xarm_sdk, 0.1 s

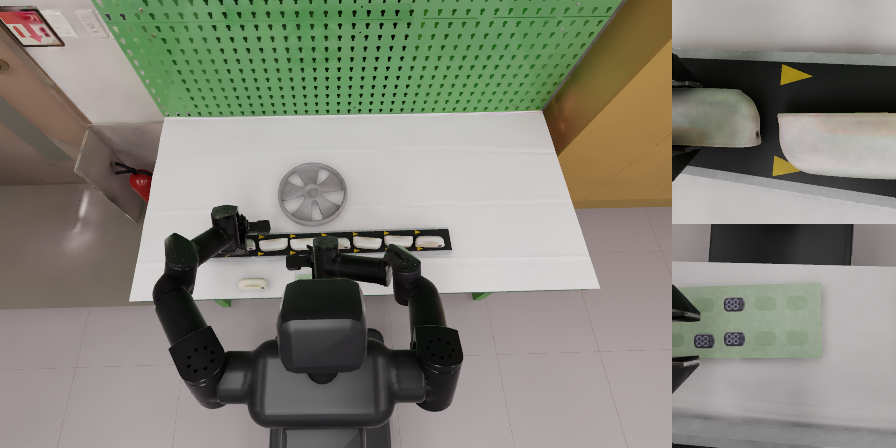R 379 16 48, 0 1 -100, 100 7 0, 24. L 492 346 54, -1 9 -100, -99 -11 0, 39. Camera -23 -20 1427, 40 -1 -92, 0 -100 1
right.set_servo_cartesian([378.9, 16.5, 48.2, -179.7, -0.4, 94.0])
right.set_gripper_position(193)
left.set_servo_cartesian([492.0, 345.9, 54.1, -179.9, 5.4, -83.6])
left.set_gripper_position(316)

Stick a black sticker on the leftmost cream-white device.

right.set_servo_cartesian([378.8, 17.2, 47.3, -179.7, -0.4, 94.0])
right.set_gripper_position(199)
left.set_servo_cartesian([492.3, 345.9, 53.9, -179.9, 5.4, -83.7])
left.set_gripper_position(528)
